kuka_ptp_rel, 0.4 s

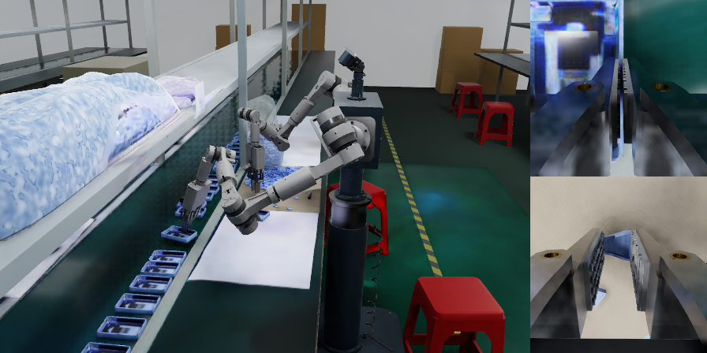R joints -56 86 75 -113 39 130 15, 354 -207 45, 0 0 -100, 64 -77 0, 17. L joints 31 79 -42 -88 -44 88 -52, 548 197 41, 35 -11 -93, -31 -95 0, 1. Camera 36 1767 831, 13 -93 -34, -99 -14 0

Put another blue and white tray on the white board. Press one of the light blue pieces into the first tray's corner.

R: GRIP(16.2)
L: PTP_REL {A1 -3.63, A2 7.58, A3 11.13, A4 -9.91, A5 0.61, A6 6.80, A7 -20.68}
L: GRIP(0.0)
